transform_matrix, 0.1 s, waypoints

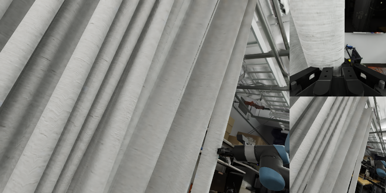R 480 -509 528, 92 -19 -33, -20 -98 2, 7. Camera 236 458 471, 65 -73 20, -73 -55 40
matrix: 0.329 -0.195 0.924 0.480 -0.048 -0.981 -0.190 -0.509 0.943 0.018 -0.332 0.528; gripper: 0.007

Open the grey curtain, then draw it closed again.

matrix: 0.338 -0.204 0.919 0.477 -0.071 -0.979 -0.191 -0.522 0.939 -0.001 -0.345 0.518; gripper: 0.000
